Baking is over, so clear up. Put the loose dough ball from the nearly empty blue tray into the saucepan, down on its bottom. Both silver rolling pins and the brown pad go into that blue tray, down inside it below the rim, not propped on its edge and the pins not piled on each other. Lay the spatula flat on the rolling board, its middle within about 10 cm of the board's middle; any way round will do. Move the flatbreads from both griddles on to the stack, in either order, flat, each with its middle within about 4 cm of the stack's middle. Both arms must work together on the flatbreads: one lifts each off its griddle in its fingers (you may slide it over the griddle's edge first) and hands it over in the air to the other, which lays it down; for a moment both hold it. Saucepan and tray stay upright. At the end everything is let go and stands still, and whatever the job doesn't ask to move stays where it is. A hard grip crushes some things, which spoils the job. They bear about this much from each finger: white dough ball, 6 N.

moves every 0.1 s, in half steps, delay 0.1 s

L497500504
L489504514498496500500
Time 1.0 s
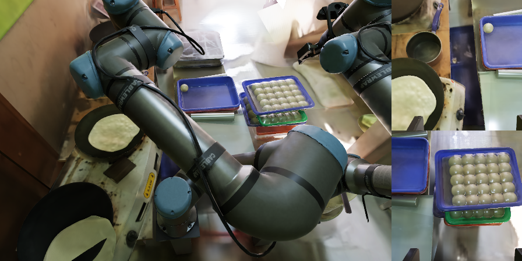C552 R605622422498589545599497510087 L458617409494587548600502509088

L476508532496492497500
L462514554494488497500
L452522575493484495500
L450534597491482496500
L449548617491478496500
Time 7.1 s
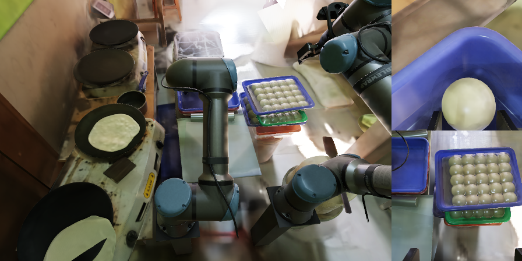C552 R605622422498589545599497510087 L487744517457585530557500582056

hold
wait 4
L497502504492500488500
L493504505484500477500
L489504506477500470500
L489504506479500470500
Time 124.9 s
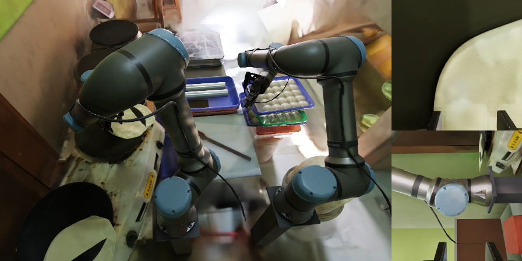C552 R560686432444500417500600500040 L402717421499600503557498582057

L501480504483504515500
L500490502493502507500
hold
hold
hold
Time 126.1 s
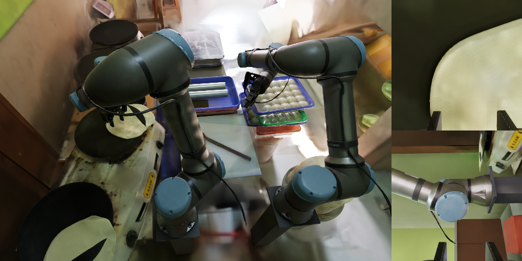C552 R560686432444500417500600500040 L403714425493597479555522581057

L522488536458496507500
L523482541455498512500
L527476543456500517500
L528472548456504521500
L530466550460506521500
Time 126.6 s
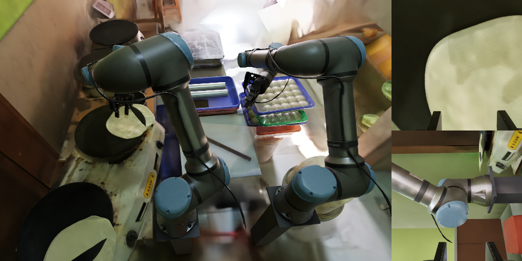C552 R560686432444500417500600500040 L409709435485582445549554568057

L531464552461508524500
L531462552465510524500
L532466550469514525500
L528468546476514522500
L526474539480512519500
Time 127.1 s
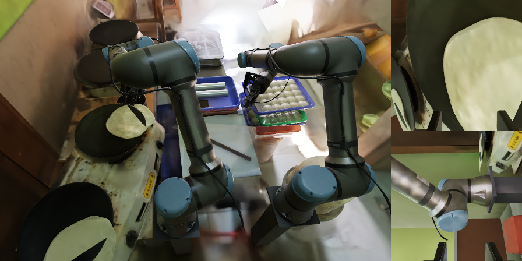C552 R560686432444500417500600500040 L416701445468562429542577549057

L519480532485510514500
L511490520490506508500
L505498509
hold
hold
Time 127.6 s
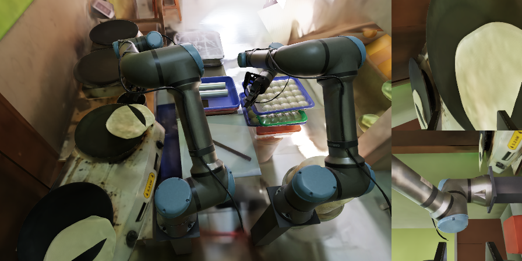C552 R560686432444500417500600500040 L419697450459553426537584540057

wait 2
L515512505497504506500
L549536519487516518500
L591566534478528533500
L618586547472540542500
L618586545479542541500
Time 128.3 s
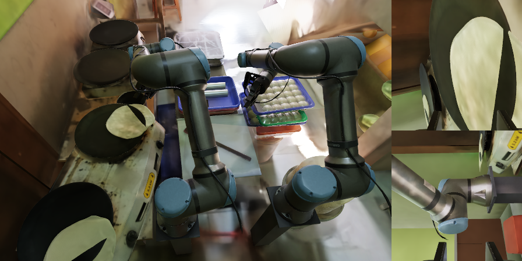C552 R560686432444500417500600500040 L432708456441537428527593525057

L587564534487534528500
L544530516496516513500
L509506506
hold
hold
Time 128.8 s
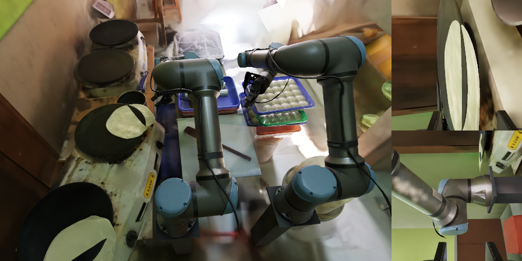C552 R560686432444500417500600500040 L443715460427524436518597516057

hold
L493506493500500500494
L486514487500500500494
L481518482500500500489
L480512486500500500495
L480510484500500500492
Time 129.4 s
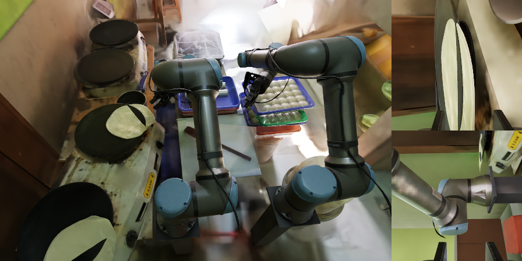C552 R560686432444500417500600500040 L441718458427524436518597515048

L480508484
L479504482
L478500484
L478496484
L480496484
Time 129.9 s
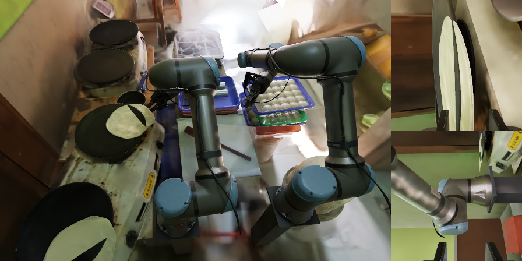C552 R560686432444500417500600500040 L436720454427524436518597515042

L488496490
L488498490
L487496492
L486496489
L491496494502500500460
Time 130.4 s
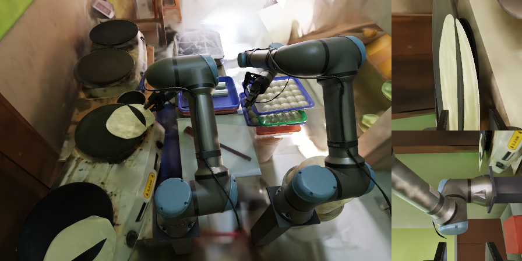C552 R560686432444500417500600500040 L433720451427524436518597515042

L496496497500500500460
L498496500500500500460
L500496502500500500475
L500498502502500500490
L500498500502500500493
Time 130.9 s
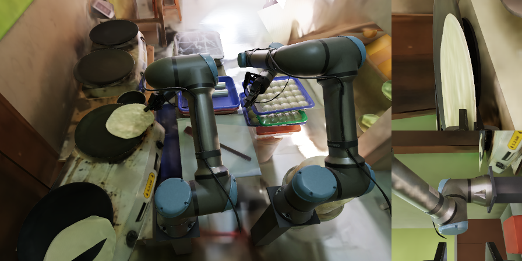C552 R560686432444500417500600500040 L433720451427524436518597515007

L500498500500500500493
L500498500500500500494
hold
hold
hold
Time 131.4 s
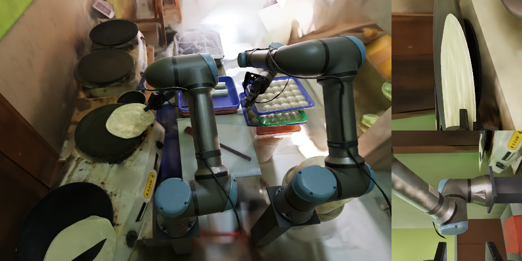C552 R560686432444500417500600500040 L433720451427524436518597516006

hold
L500490500
L500480500
L502470500495500505494
L502468502490500510494
L503468505484500520495
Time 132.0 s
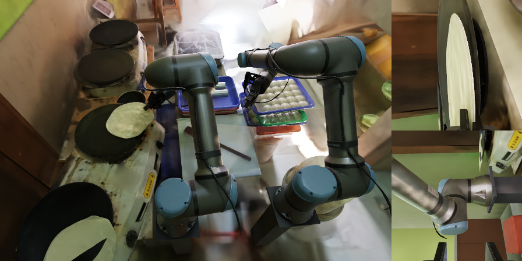C552 R560686432444500417500600500040 L433716450427522436517598514005

L505472505480502523496
L504484503485502518497
L502494502493500507497
hold
hold
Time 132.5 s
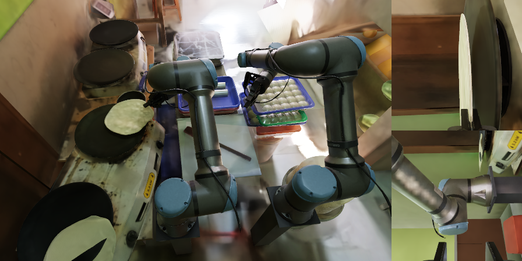C552 R560686432444500417500600500040 L433712451425507434505600504003

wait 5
L503500496
L509498483500494500497
L521494463500484500497
L534486443500474498497
L546482425500466498497
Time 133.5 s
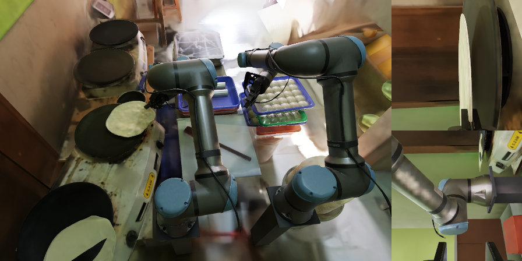C552 R560686432444500417500600500040 L435712447429507430505600504003

L560478413500460498497
L573476407500454498497
L588472404498450498497
L600470404498446498497
L614466408498442500497
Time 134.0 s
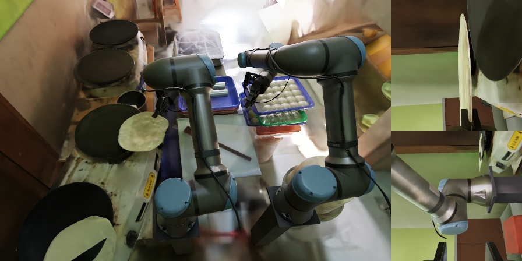C552 R560686432444500417500600500040 L451707427457507410506600505003

L622464418498438500497
L630462430498436500497
L634460443498436500497
L638460457498436500497
L633462473496436501497
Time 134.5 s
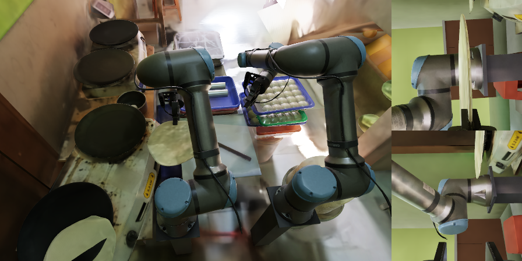C552 R560686432444500417500600500040 L480699410505505400504600505003

L628464488496438501497
L618466499496442501497
L608468509496446501497
L595472517496450501497
L581476523496454501497
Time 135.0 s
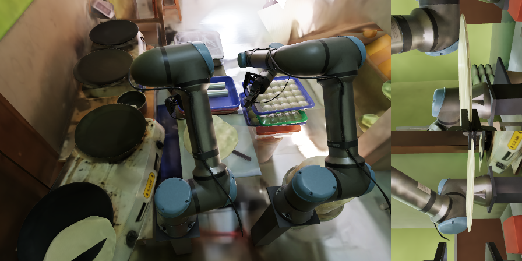C552 R560686432444500417500600500040 L507692409550501413501600502003

L567478522498462502497
L551482521498468502497
L538486517498478500497
L520492512500486500497
L509496504
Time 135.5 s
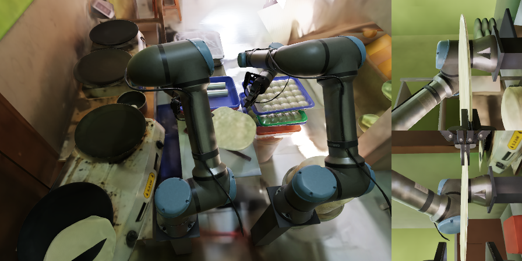C552 R560686432444500417500600500040 L520688414571500429500600500003

hold
hold
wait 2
R485500483498500500500
R454502441494500497500
R428504400491500494500
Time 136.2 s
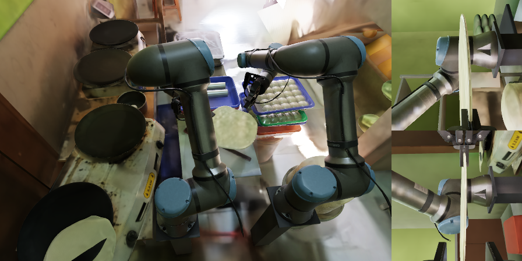C552 R559686430444499417500600499040 L521687414572500430500600500003

R436504403493500495500
R469502448
R492500486
hold
hold
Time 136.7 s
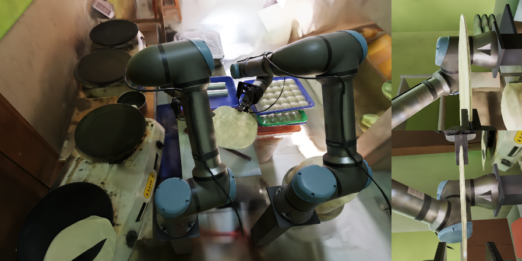C552 R549687416444498417503600495040 L521687414572500430500600500003

hold
R500500500500500500460
R500500500500500500460
R500500500500500500461
R500500500500500500475
R500500500500500500490
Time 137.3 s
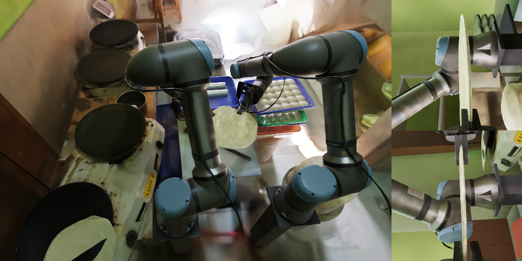C552 R549687416444498417503600495007 L521687414572500430500600500003

hold
hold
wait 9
L500500500500500500533
L500500500500500500533
L500500500500500500532
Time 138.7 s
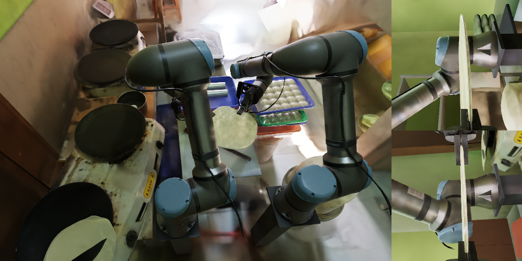C552 R549687416444498417503600495003 L521687414572500430500600500016

L500500500500500500520
L500500500500500500508
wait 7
L493500507
L485500514
L478500520
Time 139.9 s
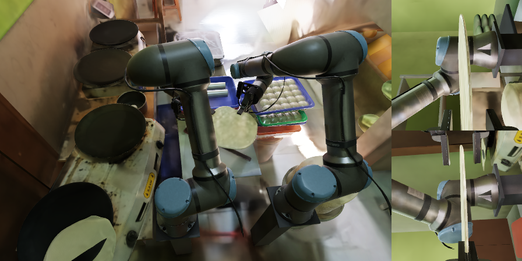C552 R549687416444498417503600495003 L521687414572500430500600500036

L478500520
L485502516
L485500514
L486500512
L485500514
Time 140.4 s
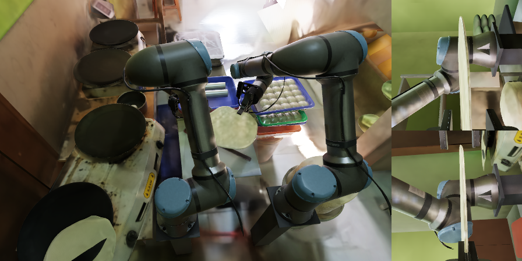C552 R549687416444498417503600495003 L517687418572500430500600500036

L485496514498500500507
L483490515498500500507
L483482515500500500515
L485482514500500500509
L485480514500500500516
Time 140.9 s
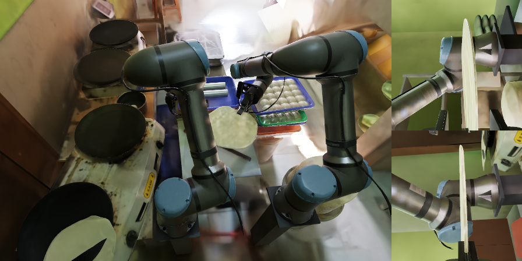C552 R549687416444498417503600495003 L514685421572500430500600500048

L485478514500500500509
L490486510500500500508
L495494505
hold
hold
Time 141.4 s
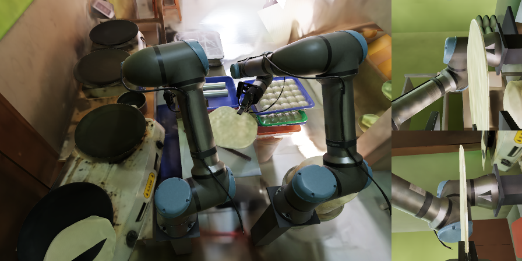C552 R549687416444498417503600495003 L512681423572500430500600500060

hold
R516504503
R561512509502498500498
R627526514
R695542512506498501498
R746556501506498501498
R782566477510498502498
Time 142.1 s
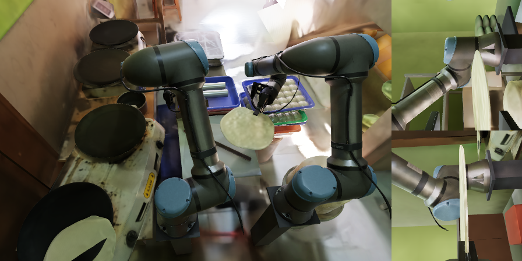C552 R580693418445500417502600499003 L512681423572500430500600500060

R803574450508498499498
R696550458
R693552441504498499498
R705556419505498497498
R682550427
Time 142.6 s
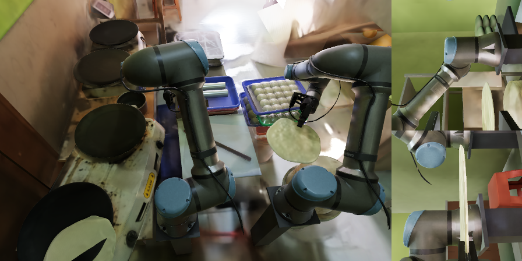C552 R635706406446505416503600504003 L512681423572500430500600500060

R654544420505498497498
R645544414505498497498
R667550395
R602532431
R542514469
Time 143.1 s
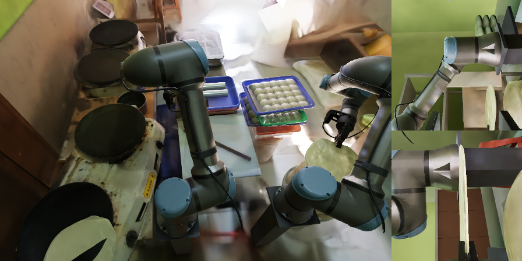C552 R666715388447509416505600507003 L512681423572500430500600500060

R512506492
hold
hold
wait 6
R500510500
R500520500
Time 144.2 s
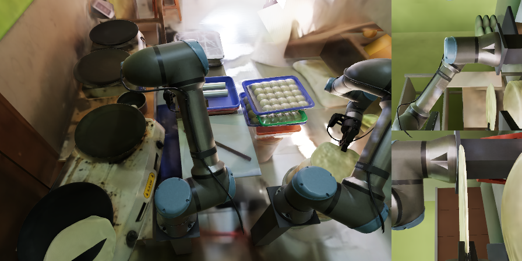C552 R670716386447509416505600507003 L512681423572500430500600500060

R500528500
R500528500
R500528500
R500528500
R500528500
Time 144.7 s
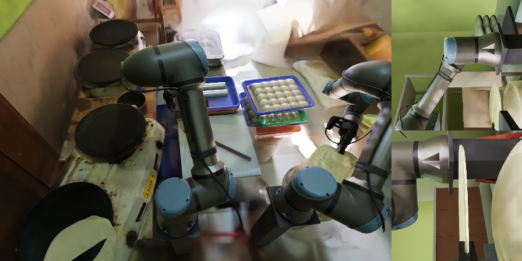C552 R670722386447509416505600507003 L512681423572500430500600500060

R500528500
R500530500
R500530500
R500530500
R500528500
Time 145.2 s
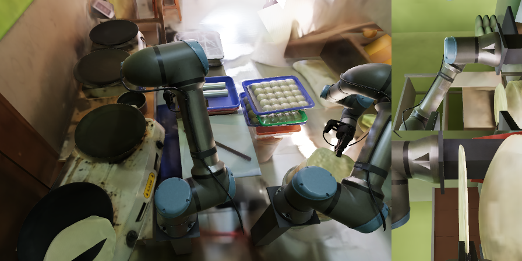C552 R670729386447509416505600507002 L512681423572500430500600500060

R500524500
R500522500
R500512500500500498515
R500506500500500498515
R498500500500500498515
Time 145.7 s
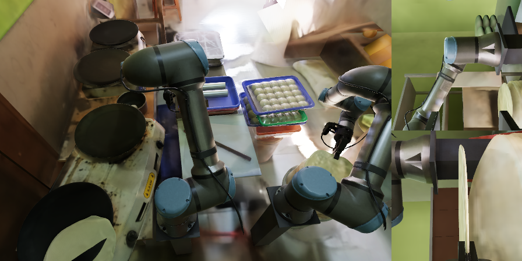C552 R670734386447509416506600507008 L512681423572500430500600500060

hold
hold
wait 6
R503500505514500492500
R506502509525500486500
R510502514534498480506
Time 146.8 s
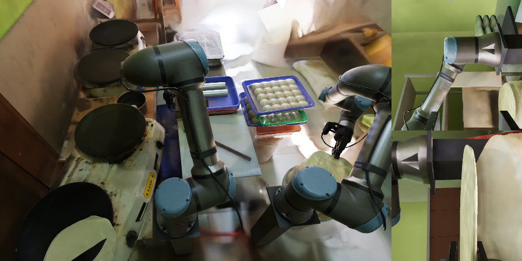C552 R670734386447514416509599512017 L512681423572500430500600500060

R511504516534498480506
R513500519527498486506
R515500521516500493500
R514498523
R516500523
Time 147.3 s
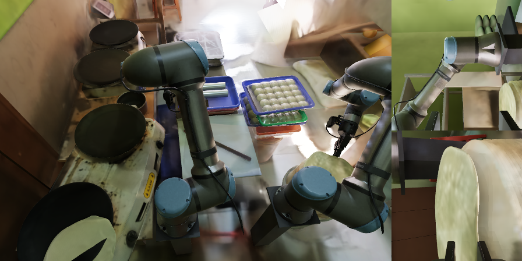C552 R672734390451537421519593531023 L512681423572500430500600500060

R510500514
R508500512
R508496510
R510496512
R508492510500500500506
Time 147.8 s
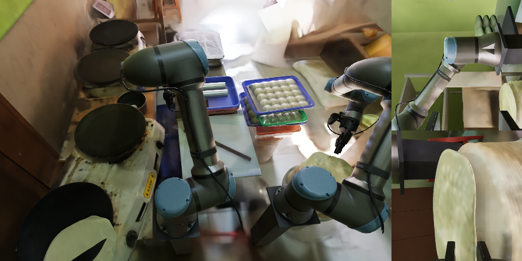C552 R675733395451537421520593532023 L512681423572500430500600500060

R508486512500500500506
R508480512500500500511
R508476512500500500506
R508476510500500500511
R508476510500500500506
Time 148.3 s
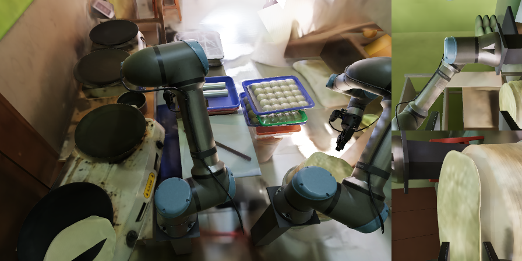C552 R676729397451537421520593532034 L512681423572500430500600500060

R507484507500500500506
R504492503
hold
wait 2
R461480526497500506500
R372438579491498515500
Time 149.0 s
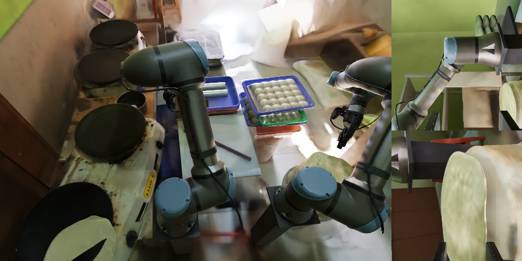C552 R676726398451537421519593531040 L512681423572500430500600500060

R288398621486496522500
R296402606486496520500
R387446553492498511500
R469484515
hold
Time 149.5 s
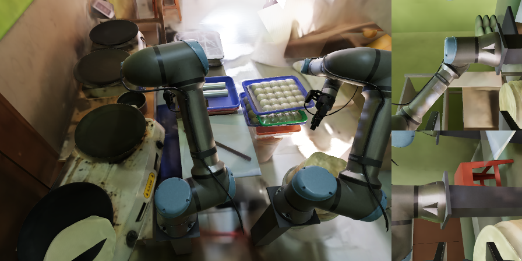C552 R644711416449525418508597524040 L512681423572500430500600500060

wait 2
R478492508498500502500
R417474532493500505500
R333448560488502510500
R259424575481502513500
R216410569478504512500
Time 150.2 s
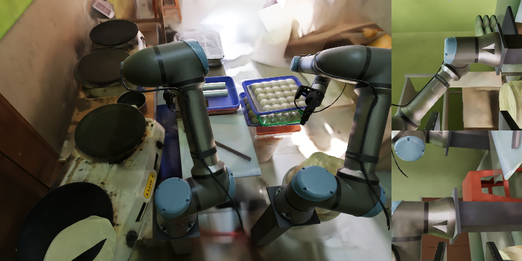C552 R625705422447518417504598519040 L512681423572500430500600500060

R310442541484502507500
R310444527483504503500
R304444518484504501500
R264436513480502500500
R347460503488502500500
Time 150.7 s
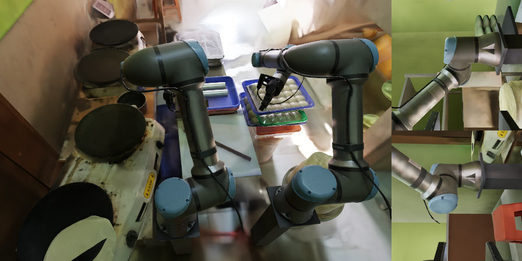C552 R569688432444502417500600502040 L512681423572500430500600500060

R431484500494500499500
R484498499
hold
hold
hold
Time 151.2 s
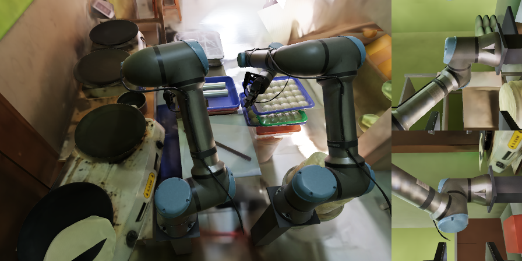C552 R560686432444500417500600500040 L512681423572500430500600500060

hold
L492502501502498502500
L465504502503492505500
L429510502506484509500
L390512501510476512500
L361518496511468518500
L334520485512462522500
L314524471512456526500
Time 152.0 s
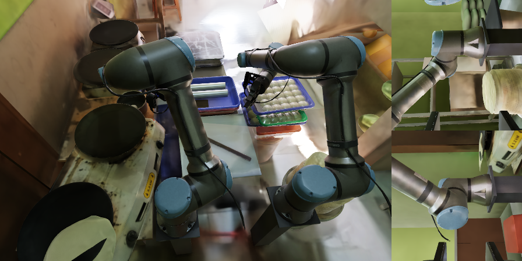C552 R560686432444500417500600500040 L486685423584513447488599506060

L303528455511452530500
L300530438507450532500
L301530420504448535500
L308528403502446535500
L322526391498446534500
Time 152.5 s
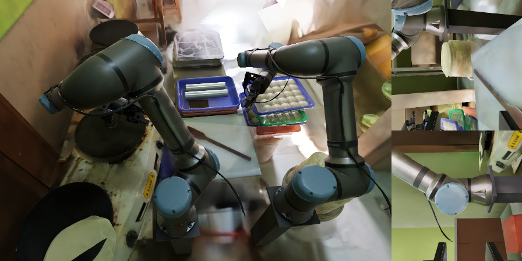C552 R560686432444500417500600500040 L441692408591538484462592501060

L340524384496448532500
L362522384493452529500
L386518388493456527500
L412514403492464521500
L436510424493472515500
